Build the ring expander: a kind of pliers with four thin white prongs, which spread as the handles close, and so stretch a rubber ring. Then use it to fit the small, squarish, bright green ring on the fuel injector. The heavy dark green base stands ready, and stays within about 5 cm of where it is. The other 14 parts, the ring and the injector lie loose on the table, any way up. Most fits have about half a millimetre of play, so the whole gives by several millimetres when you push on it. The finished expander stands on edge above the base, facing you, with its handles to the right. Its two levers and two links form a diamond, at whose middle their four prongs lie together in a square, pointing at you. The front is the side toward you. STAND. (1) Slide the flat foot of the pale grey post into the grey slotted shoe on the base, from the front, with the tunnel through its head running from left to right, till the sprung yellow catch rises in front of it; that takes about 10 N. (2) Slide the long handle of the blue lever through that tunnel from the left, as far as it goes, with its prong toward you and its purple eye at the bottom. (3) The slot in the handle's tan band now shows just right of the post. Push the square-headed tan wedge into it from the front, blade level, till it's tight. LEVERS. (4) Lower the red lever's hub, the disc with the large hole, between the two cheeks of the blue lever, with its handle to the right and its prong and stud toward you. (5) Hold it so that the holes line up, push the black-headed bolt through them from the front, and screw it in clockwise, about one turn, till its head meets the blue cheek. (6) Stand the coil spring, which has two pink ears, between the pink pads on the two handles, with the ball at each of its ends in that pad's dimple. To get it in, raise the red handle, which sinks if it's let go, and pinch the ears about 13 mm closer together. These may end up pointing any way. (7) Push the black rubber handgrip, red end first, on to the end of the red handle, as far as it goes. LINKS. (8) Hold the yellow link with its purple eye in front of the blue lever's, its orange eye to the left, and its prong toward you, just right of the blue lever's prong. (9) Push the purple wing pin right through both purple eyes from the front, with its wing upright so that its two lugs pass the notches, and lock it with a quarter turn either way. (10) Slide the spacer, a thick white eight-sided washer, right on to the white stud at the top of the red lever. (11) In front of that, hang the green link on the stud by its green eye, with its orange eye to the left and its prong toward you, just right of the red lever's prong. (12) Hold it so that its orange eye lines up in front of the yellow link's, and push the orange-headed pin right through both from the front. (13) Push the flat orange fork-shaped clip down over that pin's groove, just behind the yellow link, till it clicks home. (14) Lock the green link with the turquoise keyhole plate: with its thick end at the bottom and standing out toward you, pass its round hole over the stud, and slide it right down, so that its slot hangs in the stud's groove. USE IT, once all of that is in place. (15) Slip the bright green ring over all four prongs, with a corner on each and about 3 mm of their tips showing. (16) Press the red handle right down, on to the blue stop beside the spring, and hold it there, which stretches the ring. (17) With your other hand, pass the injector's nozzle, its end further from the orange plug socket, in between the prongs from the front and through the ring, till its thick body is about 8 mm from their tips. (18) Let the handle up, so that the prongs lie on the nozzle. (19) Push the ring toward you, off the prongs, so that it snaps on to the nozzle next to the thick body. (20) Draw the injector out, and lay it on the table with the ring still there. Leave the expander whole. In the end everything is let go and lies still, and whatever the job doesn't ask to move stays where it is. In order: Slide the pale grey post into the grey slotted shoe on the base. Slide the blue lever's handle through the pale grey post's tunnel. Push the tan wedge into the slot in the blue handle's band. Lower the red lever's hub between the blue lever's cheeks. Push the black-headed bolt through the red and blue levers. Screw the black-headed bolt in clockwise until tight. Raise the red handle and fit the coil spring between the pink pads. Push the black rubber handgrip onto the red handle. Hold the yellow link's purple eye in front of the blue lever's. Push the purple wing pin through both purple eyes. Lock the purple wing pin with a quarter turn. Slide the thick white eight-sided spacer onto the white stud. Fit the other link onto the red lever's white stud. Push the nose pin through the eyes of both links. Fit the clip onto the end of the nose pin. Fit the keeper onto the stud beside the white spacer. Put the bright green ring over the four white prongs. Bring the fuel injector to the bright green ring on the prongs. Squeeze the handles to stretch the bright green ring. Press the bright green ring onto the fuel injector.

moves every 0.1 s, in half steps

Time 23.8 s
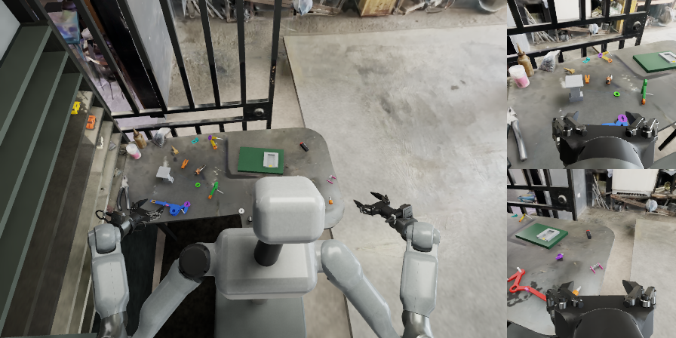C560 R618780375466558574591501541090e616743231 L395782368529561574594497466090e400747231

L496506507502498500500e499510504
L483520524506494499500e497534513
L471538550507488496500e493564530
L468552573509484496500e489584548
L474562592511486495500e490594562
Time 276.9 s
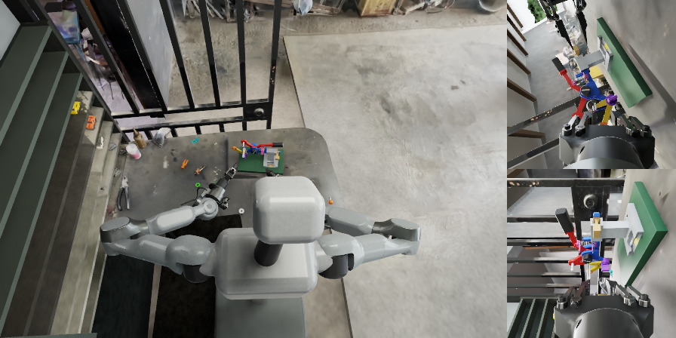C560 R514795415429500571501600501032e642757320 L481793425545517588459591504036e375751318

R506502482 L511526502498498484500e512540497
R503502485 L507516503500498490500e508534490
R498502490 L503514505500498490500
R494502491 L506510509499500488500
R494502491 L504516509500498490500
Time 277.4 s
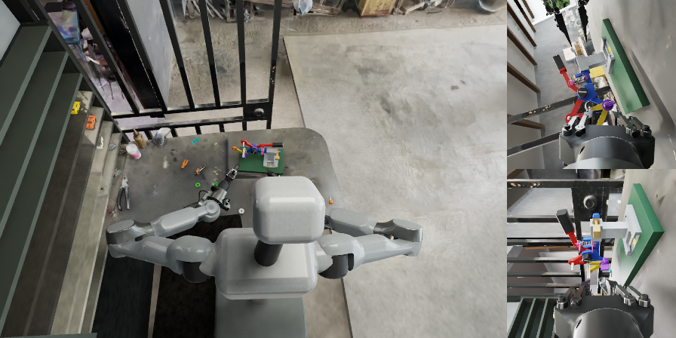C560 R516796414429501571501600500032e642755319 L483796426546512588469595503036e377758318

R494502493 L504514509500498490500
R494502493 L506516507498500490500e510532489
R497500495 L504510507500500492500e511532485
R497500497 L502510508500498492500
L503508505500498492500
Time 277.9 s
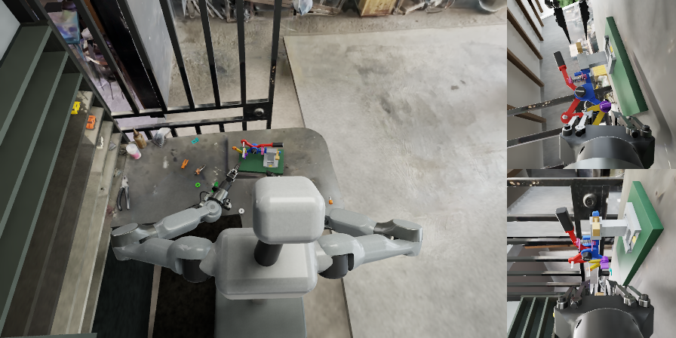C560 R515796413429501570501600500032e642755319 L484799428545508589477597503036e379764316

L503508505501500494500
L504508507499500494500
L502508508499500494500e509526486
L503506505500500492500e510528483
L499510506498498492500
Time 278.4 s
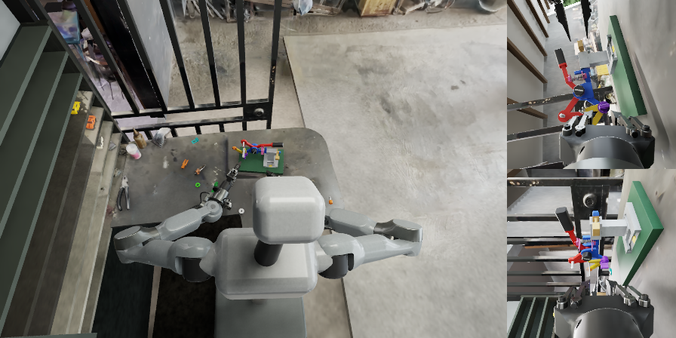C560 R515796413429501570501600500032e642755319 L484801429545506589482598503036e381768315

L502508508499500494500
L502504508501500494500
L502506508501500494500e511524487
L504508507500500492500e513528485
L499506504
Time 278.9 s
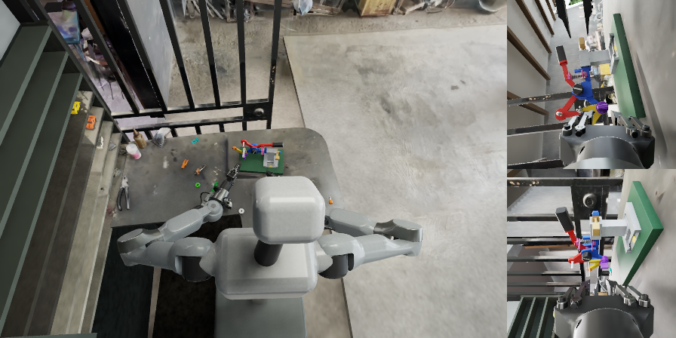C560 R515796413429501570501600500032e642755319 L484802431545503589488599503036e383772313

hold
hold
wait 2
L506502509
L510502516
L508500519
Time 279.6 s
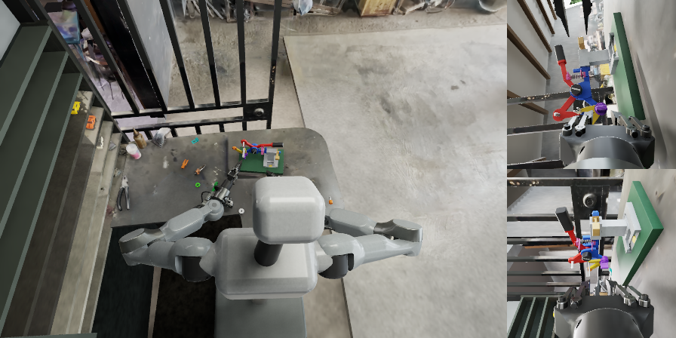C560 R515796413429501570501600500032e642755319 L485803433545503589489599503036e385774314

L508500517500500498500
L508500515e514520497
L506500515e513520495
L503502514
L505502511
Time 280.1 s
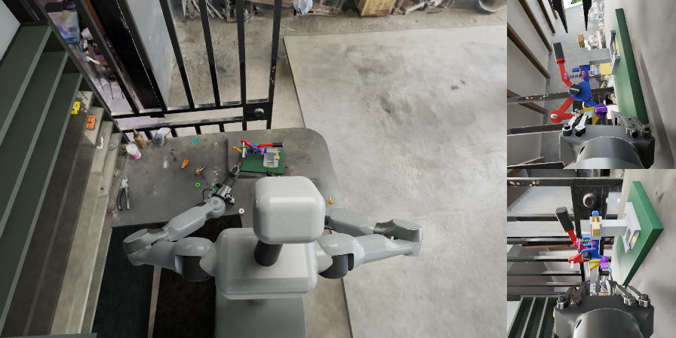C560 R515796413429501570501600500032e642755319 L487803436545503589490599502036e387778315

L504500509
L504498509501502498500
L504498509e511516495
L503498512e511518495
L502502510
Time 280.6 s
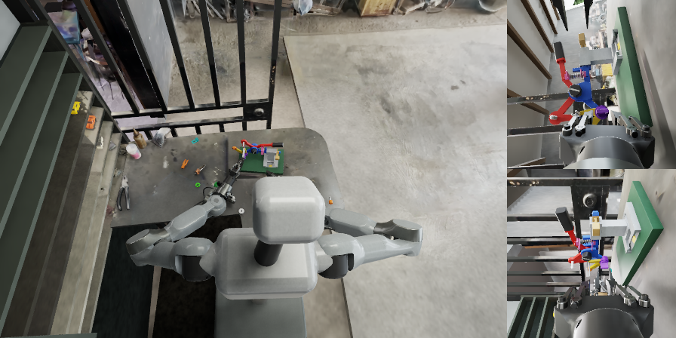C560 R515796413429501570501600500032e642755319 L488803438546501589491600503036e389780315

L504502507
L504500507
L504498509
L504498509
L504498509e512514497
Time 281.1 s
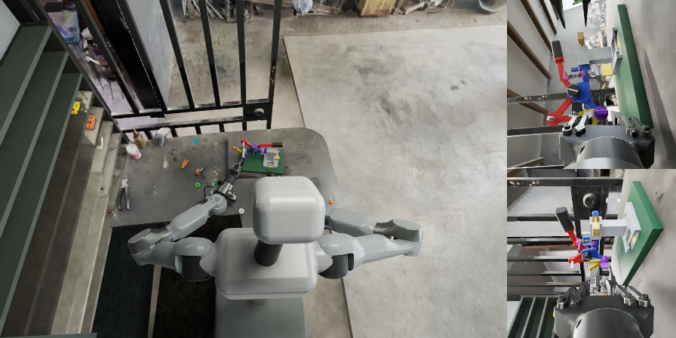C560 R515796413429501570501600500032e642755319 L489803440546501589491600503036e390781316

L504498509e511516495
L501502506
hold
L500502500500500500465
L502502500500500500465
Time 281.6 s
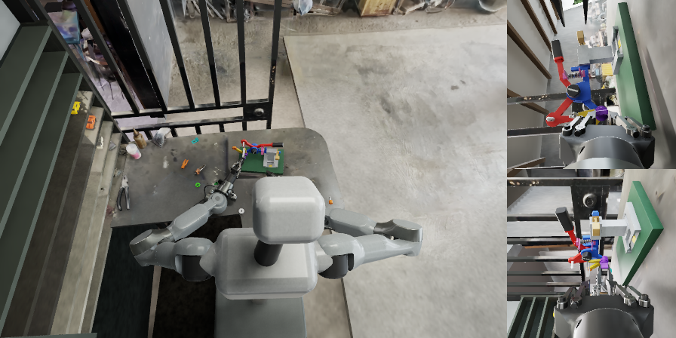C560 R515796413429501570501600500032e642755319 L489803441546501589491600503024e392783315

L502500500500500500476
L502500500500500500477
L501500498500500500477
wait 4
L499498502
L495496505
L495496505
L497496503
L497498503501498504490
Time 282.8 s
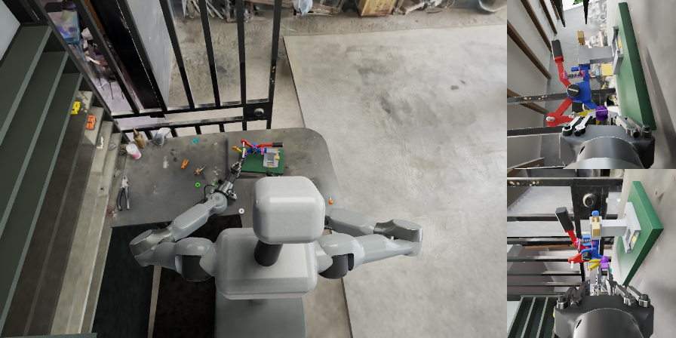C560 R515796413429501570501600500032e642755319 L489803441546501589491600503024e392783315

L497498503500498508490
L497498503502498518490
L497498503504500526490
L497498503503500532490
L499498502502500536490e494490512
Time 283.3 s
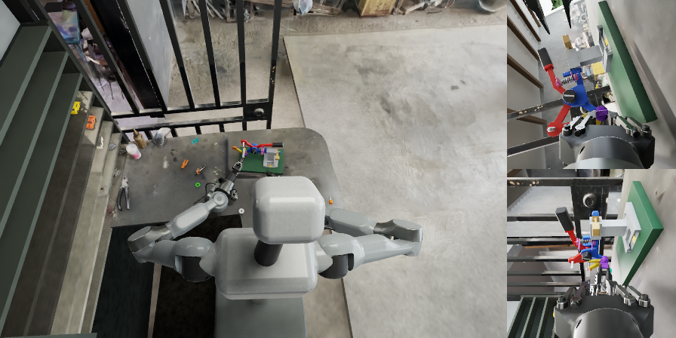C560 R515796413429501570501600500032e642755319 L489803441545508589473596505024e390780318

L498498500503500538490e498494511
L500500500504500536490
L500500500504500536490
L498500500502500536490
L498500500503500538490
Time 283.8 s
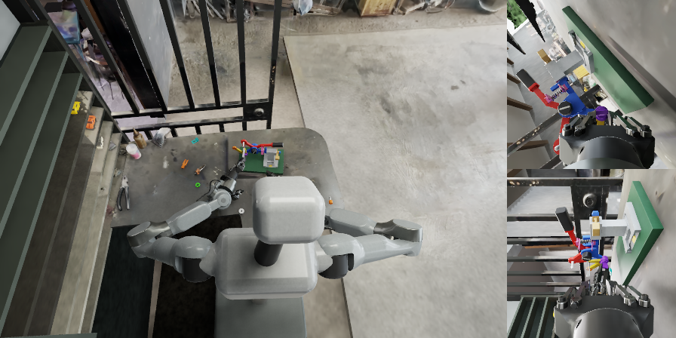C560 R515796413429501570501600500032e642755319 L489803441539521590438578508024e390777323

L498500500503500538490
L498500500502498536490
L498498500504498536490
L498498500505500538490
L499498502503500538490
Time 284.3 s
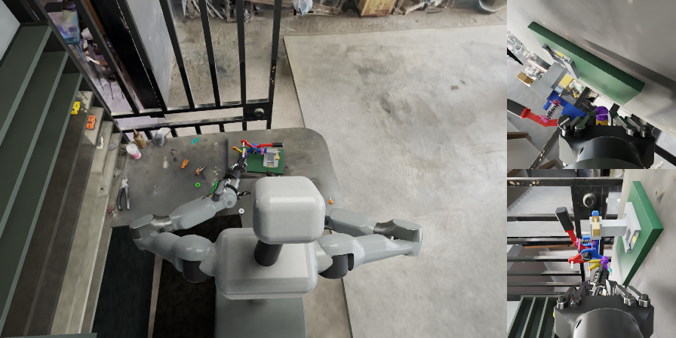C560 R515796413429501570501600500032e642755319 L489803441529530591415552509024e391775330

L499498502502498536490
L499498502504498536490
L499498502505500538490
L499498502503500538490
L499498502503500538490
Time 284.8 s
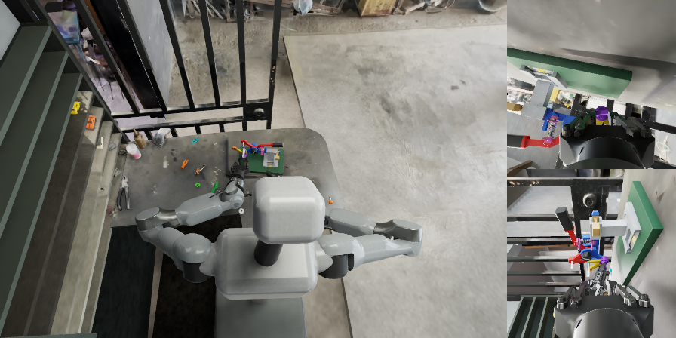C560 R515796413429501570501600500032e642755319 L488803441516536592402519510024e395774337

L499496502505500538490
L499498502503500520490
hold
L499498504
L499498504
L499498502
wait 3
L499498502500500500514
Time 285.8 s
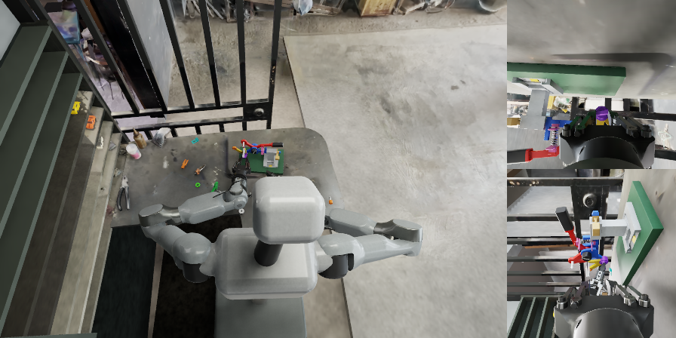C560 R515796413429501570501600500032e642755319 L488803441512536592401507510024e397773341

L499498502500500500509
L498494490500500500507
L496494476
L499492469
L499494471
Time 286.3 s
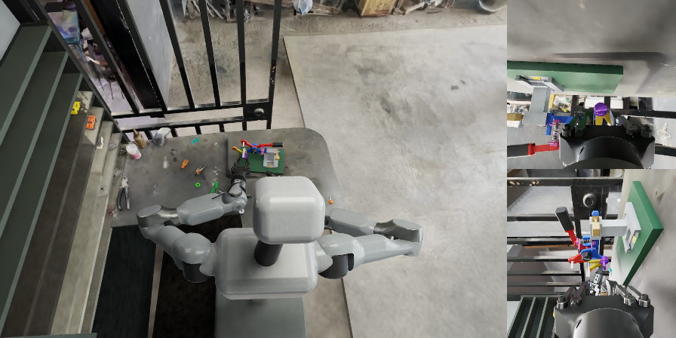C560 R515796413429501570501600500032e642755319 L488801439512536593401507510032e396773340

L499494469498500500509
L499496467496500501509
L502498467494500499506
L500498467494500499500
L501496471
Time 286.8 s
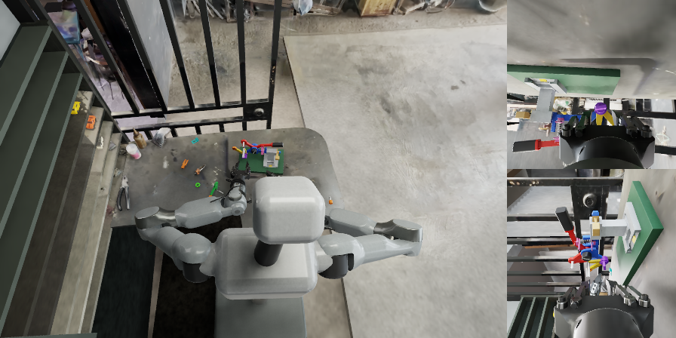C560 R515796413429501570501600500032e642755319 L487799431511539591401507509040e394772338

L499500471490500500500
L500506467484500500500
L501498469485500499500
L499498471485500499500
L500498475487500499500
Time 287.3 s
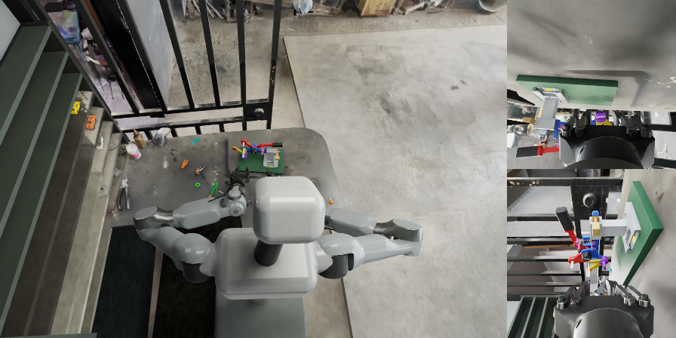C560 R515796413429501570501600500032e642755319 L487801423511551585401508508040e393771338

L500498475488498501500
L499502471486498501500
L505498470485500499500
L503500470483500498500
L505498476485500499500
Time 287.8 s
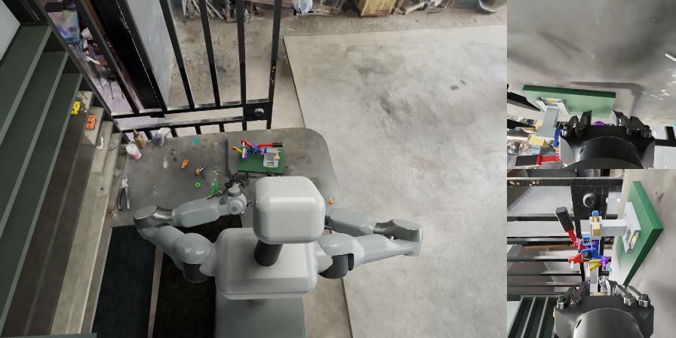C560 R515796413429501570501600500032e642755319 L486803416509563577400508505040e394771339

L503498477488500501500
L504500472485500499500
L501500471484498500500
L502498473485498499500e501476522
L505498476487500499500e495468524
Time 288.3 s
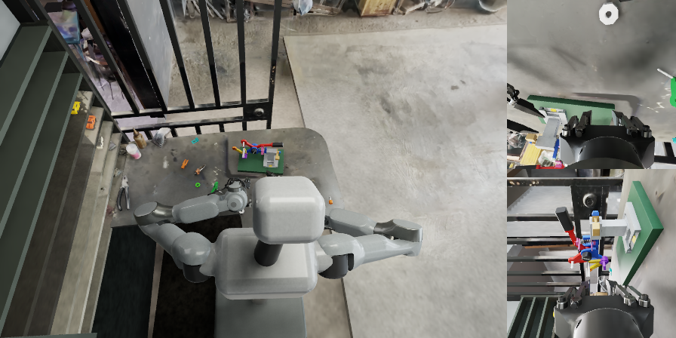C560 R515796413429501570501600500032e642755319 L486804409508573567400509503040e395767343

L500500475488500501500
L499504471486500501500
L498502472484500504500e491420539
L496502472484498502500e494426534
L497498478488500503500
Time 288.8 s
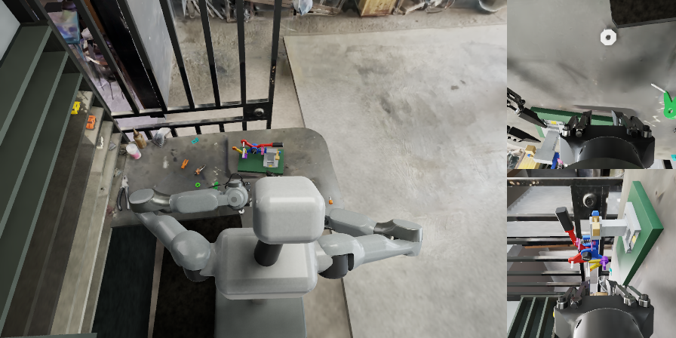C560 R515796413429501570501600500032e642755319 L486805402507582556400509500040e393752351

L496502476488500503500
L499504471484498502500
L501504471484498502500e503454520
L500502475486500501500
L499504478486500501500
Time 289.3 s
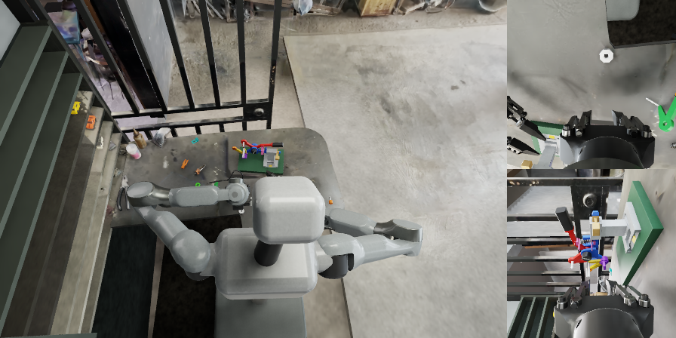C560 R515796413429501570501600500032e642755319 L486806394506590544400507498040e394744355

L498504476486498501500e503460512
L498502476486498501500e504450516
L498502474484498502500
L499504471484498502500
L499504478486498501500e505460511
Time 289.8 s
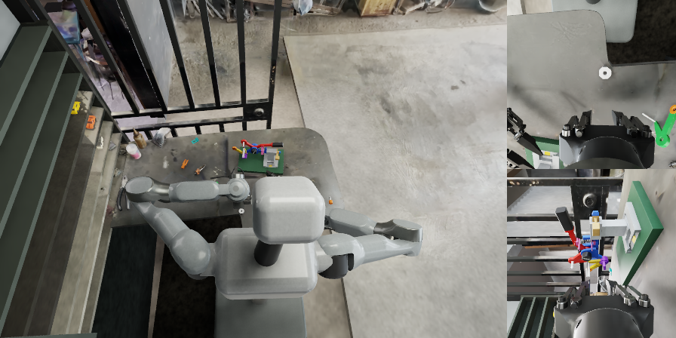C560 R515796413429501570501600500032e642755319 L486808387505595530400506495040e395737357

L499502478486498501500e505448511
L495502481488498503500
L499504478488500503500
L501504477488500503500e508462508
L500502484488498501500e508450508
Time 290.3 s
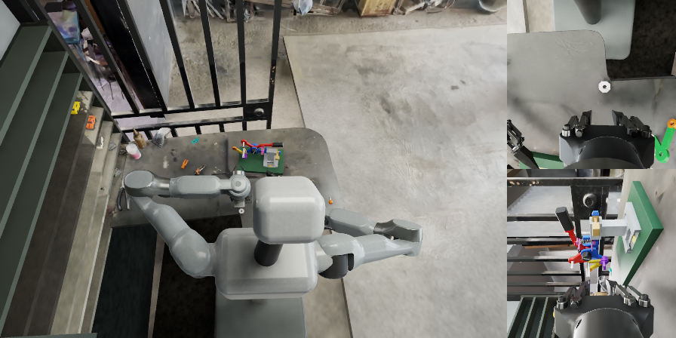C560 R515796413429501570501600500032e642755319 L486808381503598519400505493040e396728359

L495502489490498502500
L497504488494500501500
L501504485494500501500e507462504
L498504484492500502500e512448506
L496500491495500503500
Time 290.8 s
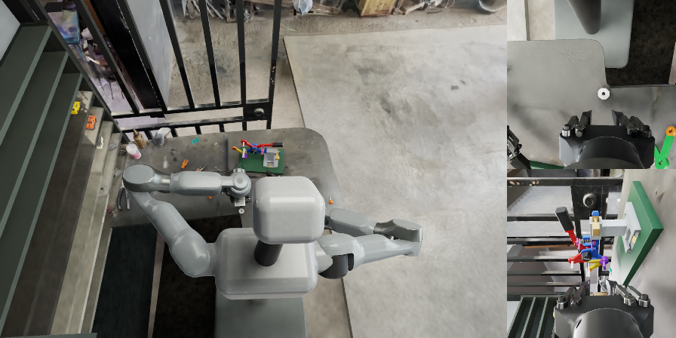C560 R515796413429501570501600500032e642755319 L485809378502599512400503492040e398719360

L498502490494500501500
L500502490494500501500e509464502
L498502490494498501500e513454503
L496500493494500501500
L498504490494500501500
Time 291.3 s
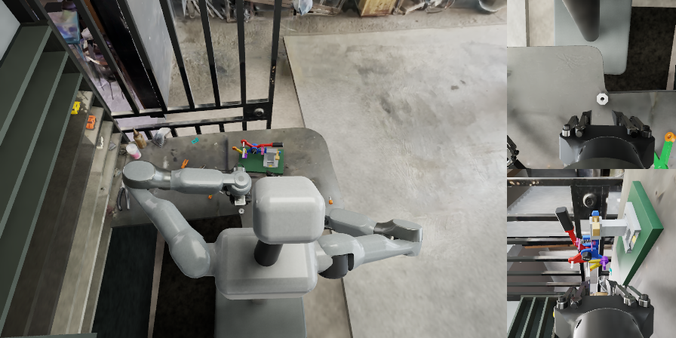C560 R515796413429501570501600500032e642755319 L485809375502600507400502492040e399713361

L500504492494498501500e511470502
L500502490e513464503
L495500495497500503500
L498502490
L500502490494500501500
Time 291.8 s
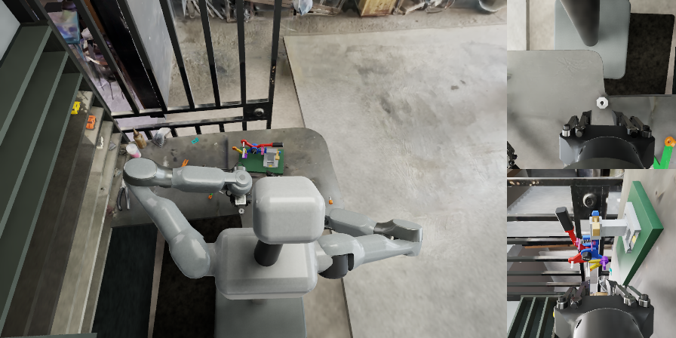C560 R515796413429501570501600500032e642755319 L485809373501600503400501491040e401708361

L499504488494500501500e510472500
L499502494e512468499
L496500499
L499502496
L499502496
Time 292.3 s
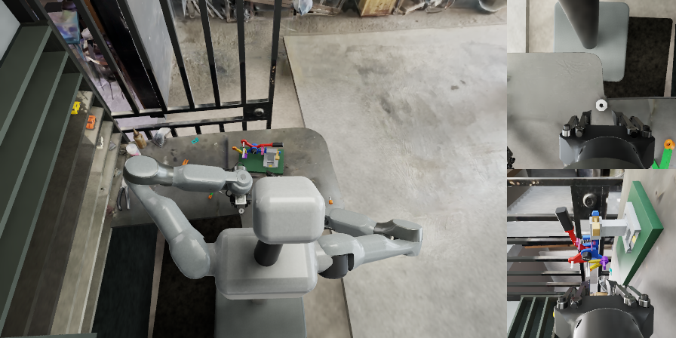C560 R515796413429501570501600500032e642755319 L485810372500600502400501491040e403705361

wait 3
L501512498
L500524498
L499532496
L500524498
L500522500e510496506
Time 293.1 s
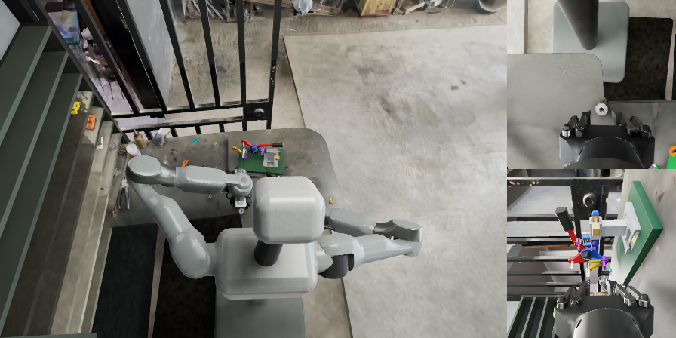C560 R515796413429501570501600500032e642755319 L485815371501600501400501491040e404707363

L499524502e510496506
L495522503
L499518502
L500520500
L500520502
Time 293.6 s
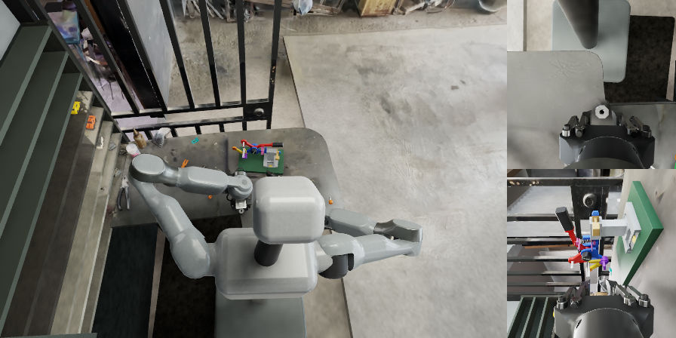C560 R515796413429501570501600500032e642755319 L485820371500600501400501491040e405707364

L498512500
L498504500
L500502502
L500502502500500500460
L500502502500500500460
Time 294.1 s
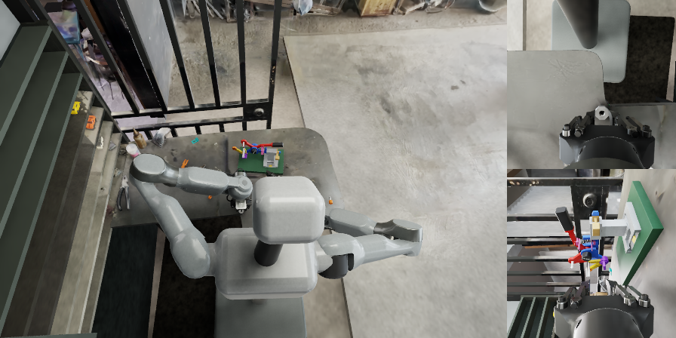C560 R515796413429501570501600500032e642755319 L485821371500600501400500491026e406708364

L500502502500500500472
L500502500500500500477
L500502500500500500477
L500502500500500500477
L500476500
L500452500
L501456506
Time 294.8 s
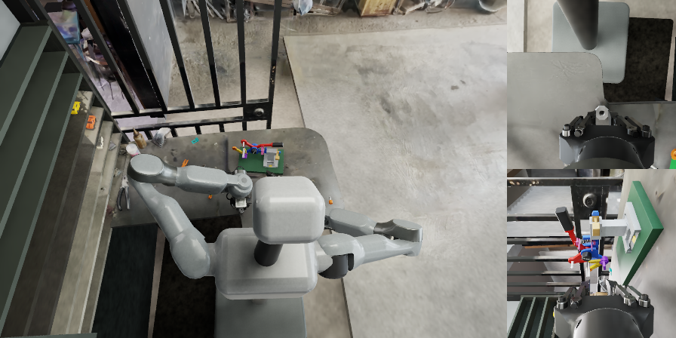C560 R515796413429501570501600500032e642755319 L485816372500600501400500491025e405706363

L501476504
L500490498
L500494498
hold
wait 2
L499492513508500500490
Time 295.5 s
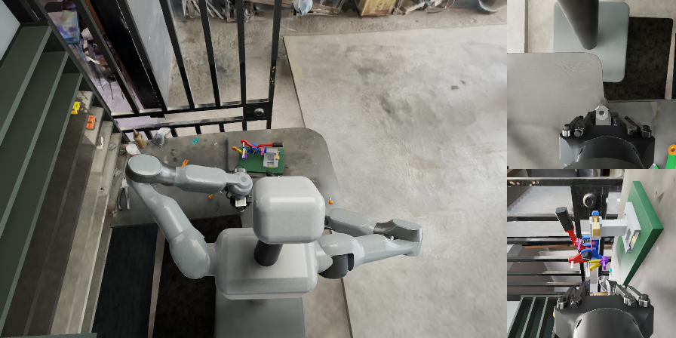C560 R515796413429501570501600500032e642755319 L485814372500600501400500491025e404704362

L501486522516498498490
L502486524518498498490
L502490516512500499490
L502490516512500499490
L501488522516500498490
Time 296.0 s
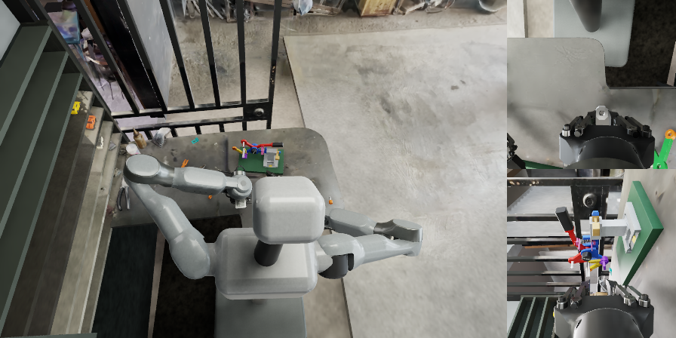C560 R515796413429501570501600500032e642755319 L485810378501599516401503490025e404702361

L502486524518500498490
L500486525518498498490
L500492516512500499490
L502492516512500499490
L501488522516500498490
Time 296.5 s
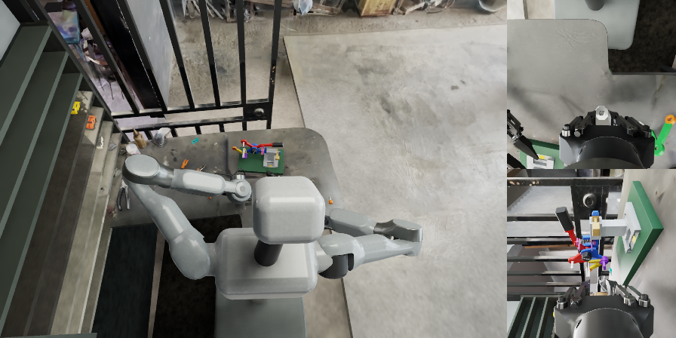C560 R515796413429501570501600500032e642755319 L485807384502595530401506489025e404700360

L502486524516500498490
L501486522516498498490
L502490516512500497490
L502492516512502499490
L502488524516500498490
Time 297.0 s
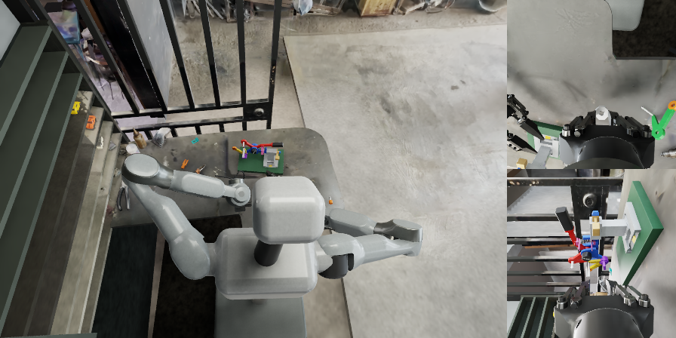C560 R515796413429501570501600500032e642755319 L486804391504590543401509490025e404699360

L501488522518500498490
L501488522518498498490
L501492514512500499490
L502490516512500499490
L501488522514500499490
